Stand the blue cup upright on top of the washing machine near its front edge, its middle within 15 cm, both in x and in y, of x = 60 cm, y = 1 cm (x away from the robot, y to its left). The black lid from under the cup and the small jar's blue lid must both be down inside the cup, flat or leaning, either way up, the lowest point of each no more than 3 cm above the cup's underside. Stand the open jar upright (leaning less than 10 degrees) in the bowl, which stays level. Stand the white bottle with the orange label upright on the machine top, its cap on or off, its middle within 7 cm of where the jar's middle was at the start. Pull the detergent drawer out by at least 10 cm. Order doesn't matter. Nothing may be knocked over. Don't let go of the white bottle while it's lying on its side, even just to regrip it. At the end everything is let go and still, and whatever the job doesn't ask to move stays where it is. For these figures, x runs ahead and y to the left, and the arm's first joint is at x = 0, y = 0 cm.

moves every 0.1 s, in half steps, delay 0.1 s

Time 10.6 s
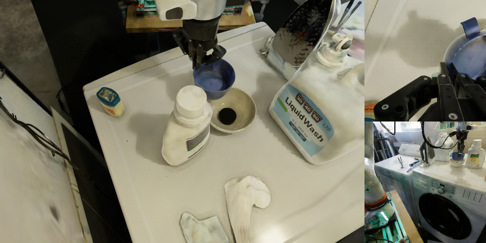C562 R507616353500600502582501443003e507524469

R416494562496492497497
R411496551496492497497
R413496541495492498497
R422518532495490498497
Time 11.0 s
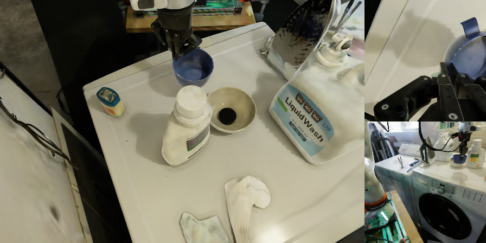C562 R493616361500600502583501444003e505520475

R430538527495488498497
R444548522496488500497
R466558516497490499497
R484558509497492499497
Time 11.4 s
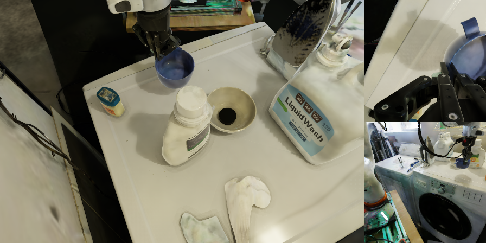C562 R482622364500600502585501447003e503520476

R496554502497492499497
R501548497495492498497
R500536496495492498497
R501528497495494498497
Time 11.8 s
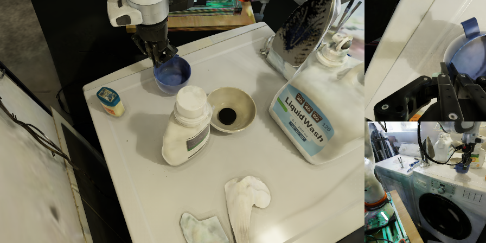C562 R481630365500600502585501448003e502521474

R501520497497494499497
R501518497497494499497
R500516496497494499497
R500518496496494500497
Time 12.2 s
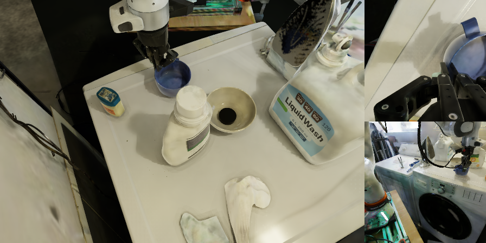C562 R481634365500600502586501448003e502522473

R500518496496494500497
R500514496496494500497
R501508497497494499497
R501504497497494499497
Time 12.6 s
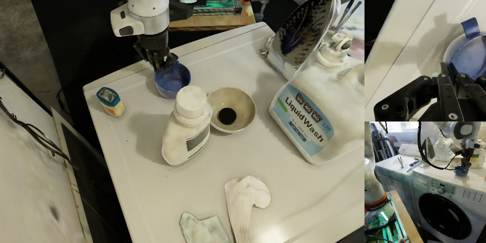C562 R481636365500600501586501448003e502522472

R501504497497494499497
R501504497497494499497
R501504497497494499497
hold
hold
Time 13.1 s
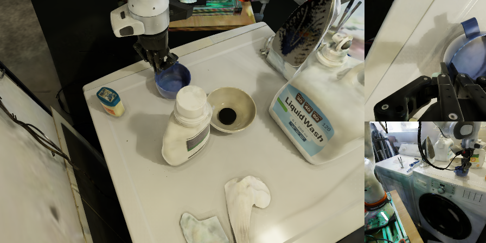C562 R481636365500600501587500450003e502522472

hold
hold
hold
hold
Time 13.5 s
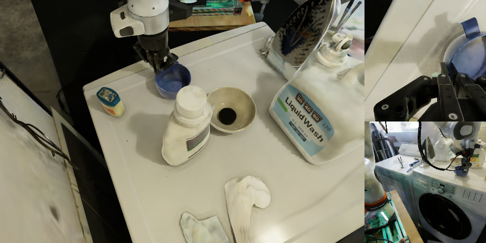C562 R481636365500600500587500451003e501522472

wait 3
R502498504500500500540
R502494504500500500540
R501472502500500500540
R498446496498500501540
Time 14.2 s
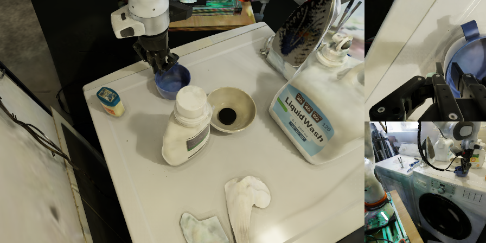C562 R481637365501600501587500451019e501522472

R519422480498500501537
R542404468500500500528
R566420457502500499519
R580442450503502501510
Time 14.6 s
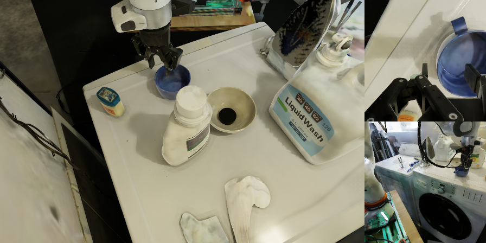C562 R484631363501600499588499452054e502521473

R585468447
R586486444505506502500
R580494438506506503500
R576496435506506503500
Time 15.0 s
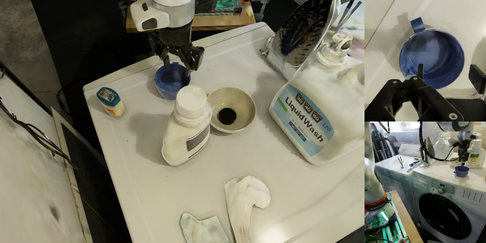C562 R497627356502600498588497453061e505522471

R574494432505504504500
R574492432505504504500
R574490432506504506500
R573490433504504507500
